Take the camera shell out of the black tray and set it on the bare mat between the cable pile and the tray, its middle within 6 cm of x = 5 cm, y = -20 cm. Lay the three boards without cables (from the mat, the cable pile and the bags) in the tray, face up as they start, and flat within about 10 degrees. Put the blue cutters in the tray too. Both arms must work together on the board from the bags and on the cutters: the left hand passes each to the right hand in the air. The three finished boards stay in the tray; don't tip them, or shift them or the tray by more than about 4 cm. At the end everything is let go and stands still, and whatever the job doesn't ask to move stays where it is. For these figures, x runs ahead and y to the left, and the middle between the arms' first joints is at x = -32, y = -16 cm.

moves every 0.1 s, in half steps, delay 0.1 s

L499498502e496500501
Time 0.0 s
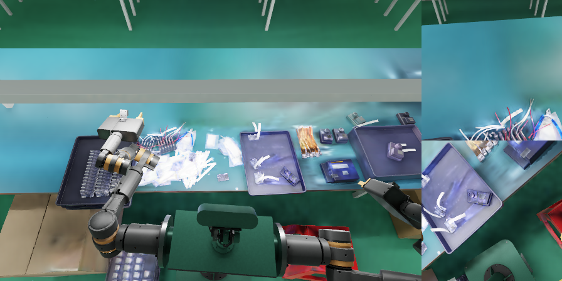C559 R642688316504581558575535445072e686670230 L423687399506536593600502493072e421728372

L492496506503500503500e481504501
L485492510505500506500e466508501
L481488515505500510500e450508500
L478484518509502513500e434510497
L475486522508502515500e419510493
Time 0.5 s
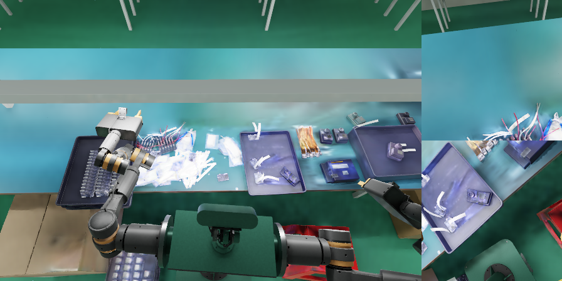C559 R642688316504581558575535445072e686670230 L421685401506532594599509491072e414728371

L475488522508504517500e408510487
L475490520507506519500e397506480
L478496518503508518500e387502473
L480504517501510519500e380498462
L482512511499512518500e376494453
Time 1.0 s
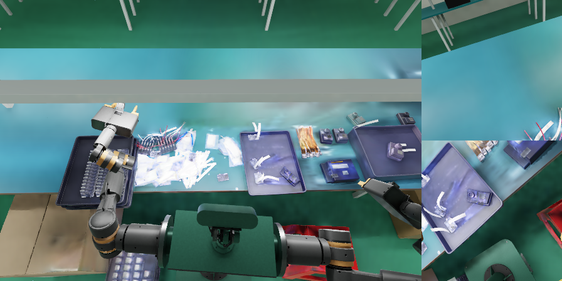C559 R642688316504581558575535445072e686670230 L417682406510528596595528482072e385729365

L484524506493514517500e373486442
L485534500487514515500e374478432
L485542494484514512500e378470420
L484550483481514507500e383464409
L485558475476512503500e392456399
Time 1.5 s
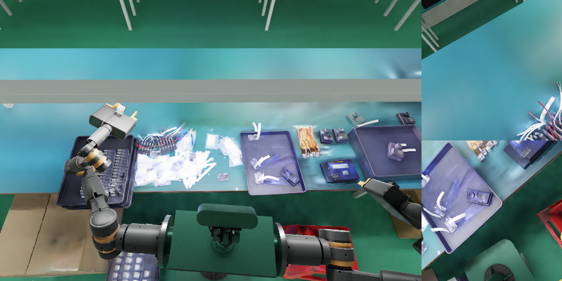C559 R642688316504581558575535445072e686670230 L416690406520539590587535466072e358724350

L485560466473508498500e402444394
L483560458471506493500e415436387
L484556449467504490500e426430382
L485548445467498486500e442424385
L487540444470494483500e457420385
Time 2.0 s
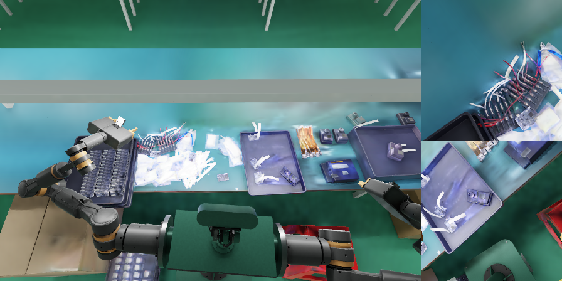C559 R642688316504581558575535445072e686670230 L415705394531559574585518450072e335709322

L491532445471492479500e469420385
L493522448471488477500e482418390
L495512455474484476500e495416398
L497504460476482476500e506418404
L498492466482480476500e514428410
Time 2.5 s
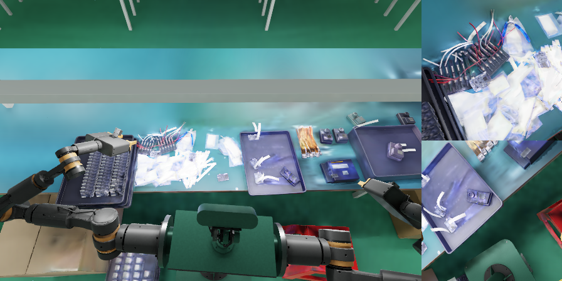C559 R642688316504581558575535445072e686670230 L415713381539571559589486457072e329689295

L505484470485480473500e523424407
L502482478488482478500e536410400
L501498484484480483500e543400411
L496504493487482488500e534430448
L497492495493486488500e522462463
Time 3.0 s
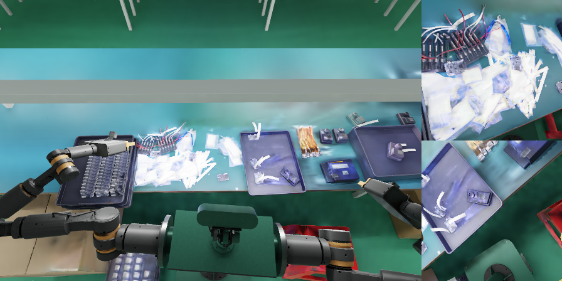C559 R642688316504581558575535445072e686670230 L416709374545568558589461477072e334673276

L499492498497490491500e516474474
L498494499497494495500e511484484
Le506492493
hold
hold
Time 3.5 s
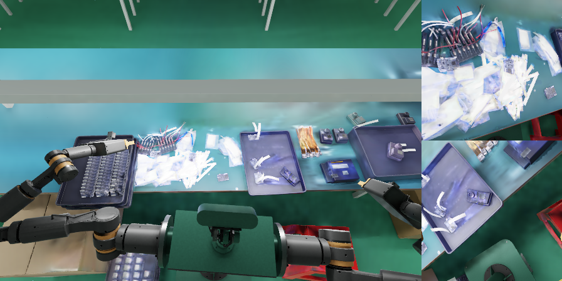C559 R642688316504581558575535445072e686669230 L416708374545568558588456482072e337668272

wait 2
R488510507498502501500
R473520513496504501500
R445544525491508502500
R423562536488512505500
R413572541486514504500
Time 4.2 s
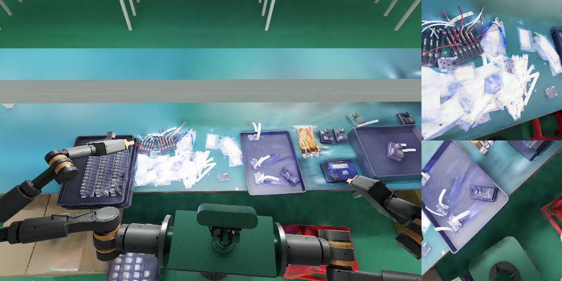C559 R633694321505583555572535440072e681661233 L416708374545568558588457482072e337668272

R408576542484516504500
R408578542482516503500
R408578544482514503500
R406578543484514504495
R406578543484516504495
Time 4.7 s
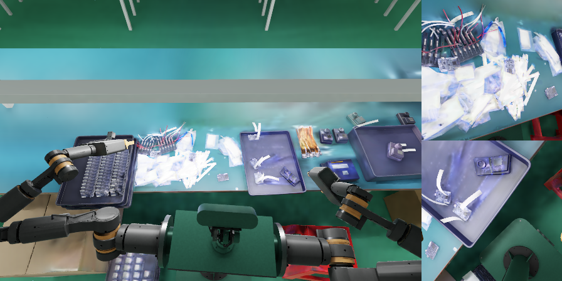C559 R605715334506591541559530425070e654633253 L416708374545568558588457482072e337668272

R408578544484516504500
R408578544484514504500
R406578543484514504500
R403578544484514504500
R403578544484514504495
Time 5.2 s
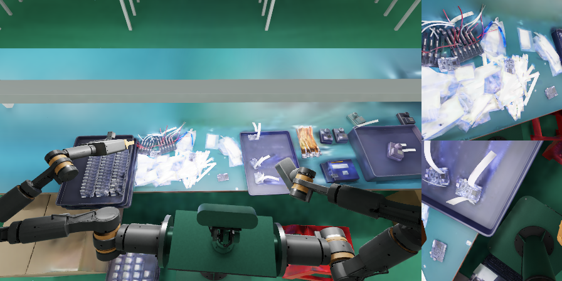C559 R580736345507596526545521413068e622623284 L416708374545568558588457482072e337668272

R403578544486514504495
R403578544486514506500
R404578543484514506500
R402578544484514506500
R400578543486514506500
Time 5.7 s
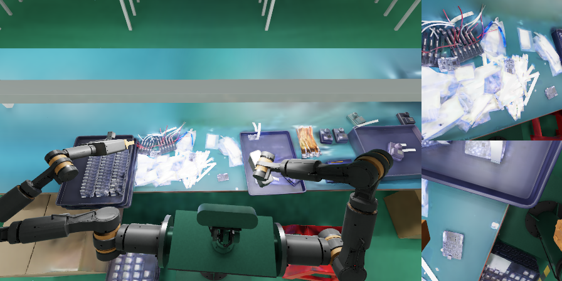C559 R558754356505599514533512406064e600632311 L416708374545568558588457482072e337668272

R400578543486514506495
R402578544486514506495
R414574537486514504500
R427570528488512505500
R456554514495506503500
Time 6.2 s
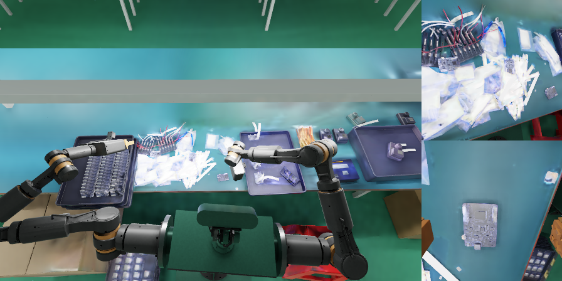C559 R533773368500600501520501402061e583652332 L416708374545568558588457482072e337668272

R484540504
R498524499
R500512500
R500504500
hold
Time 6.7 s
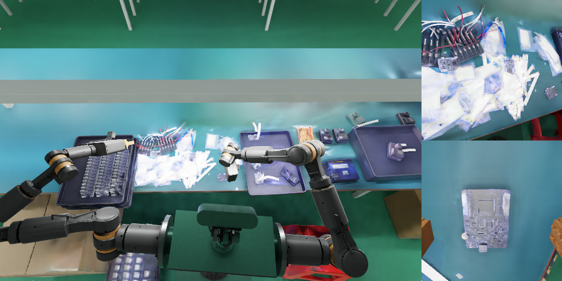C559 R529780368499600499518500402061e579660337 L416708374545568558588457482072e337668272

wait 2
R492512500
R485522502
R477540500498500501500
R471552500
R482546499
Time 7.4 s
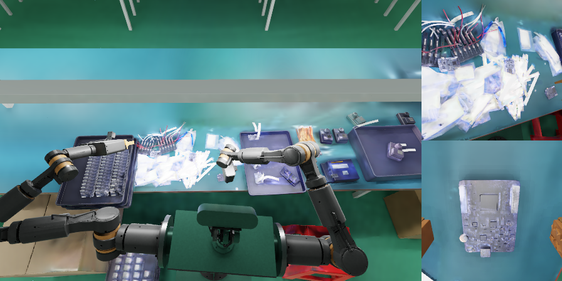C559 R525786369499600499518499402061e576664338 L416708374545568558588457482072e337668272

R494536498
R500522500500500500469
R500512500500500500469
R500506500500500500474
R501502498500500500485
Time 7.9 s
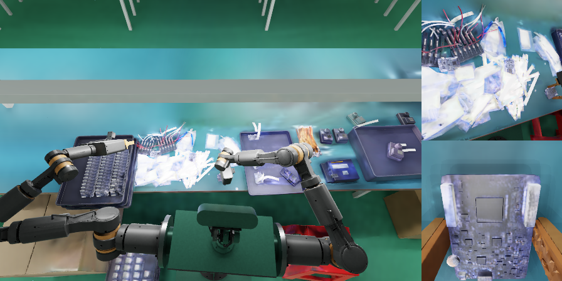C559 R524793369499600499518499402040e573670340 L416708374545568558588457482072e337668272

R501500498500500500486
R500500500500500500486
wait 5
R500486500
R501474502
R520466523500514500490
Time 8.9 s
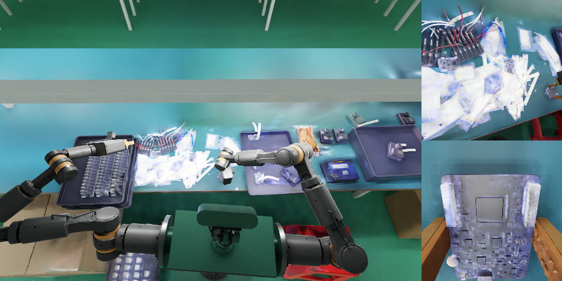C559 R524792369499600499518499402040e574669340 L416708374545568558588457482072e337668272

R540462541500528500490
R563462562500544500490
R577462579500554500490
R583464585501556498490
R581464585501558498490
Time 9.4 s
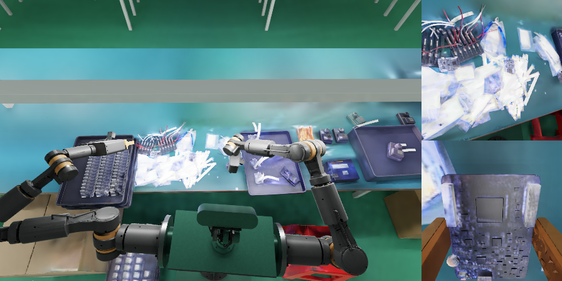C559 R538782383499600498483498401040e583665342 L416708374545568558588457482072e337668272

R581470585502564501490
R583476585502570501490
R579494578500558500490
R572508573500544500490e542540535
R560534559500542500490e535550535
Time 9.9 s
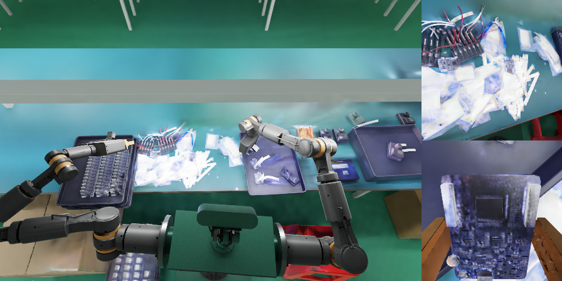C559 R559777405500600499434499425040e592668347 L416708374545568558588457482072e337668272

R547556545500542500490
R529556527500526500490
R518546516500514500490
R508538507498506499490
R502532501
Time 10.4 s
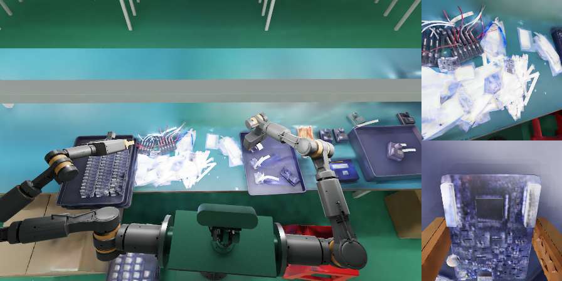C559 R568789414499600499417499444040e597679353 L416708374545568558588457482072e337668272

R500518500
R500504500
hold
hold
hold
R500500500500500500518
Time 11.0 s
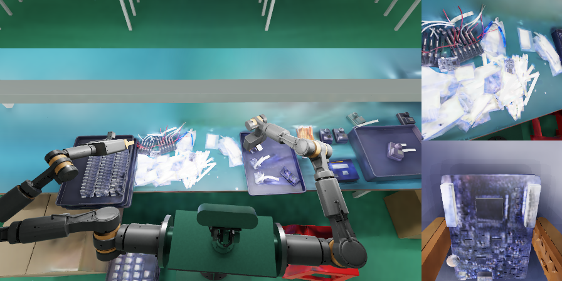C559 R568792414499600499417499445040e596682354 L416708374545568558588457482072e337668272

R500500500500500500518
R500500500500500500512
hold
hold
hold
